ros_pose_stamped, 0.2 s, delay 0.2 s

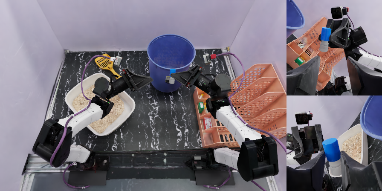R 312 -106 321, 59 79 13, 57 -30 -77, 26. L 283 8 333, 43 -87 26, -64 -9 77, 45. Camera -182 27 972, 51 1 -86, 0 -100 -1
right_pose: {position: {x: 0.3117, y: -0.1062, z: 0.3207}, orientation: {x: -0.658, y: -0.015, z: -0.464, w: 0.592}}
right_gripper: {position: 0.0264}
left_pose: {position: {x: 0.2828, y: 0.0084, z: 0.3325}, orientation: {x: 0.606, y: -0.060, z: 0.418, w: 0.674}}
left_gripper: {position: 0.0451}

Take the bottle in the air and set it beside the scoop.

right_pose: {position: {x: 0.3141, y: -0.0683, z: 0.3501}, orientation: {x: -0.612, y: -0.059, z: -0.413, w: 0.672}}
right_gripper: {position: 0.0000}
left_pose: {position: {x: 0.2828, y: 0.0084, z: 0.3326}, orientation: {x: 0.606, y: -0.060, z: 0.418, w: 0.674}}
left_gripper: {position: 0.0462}
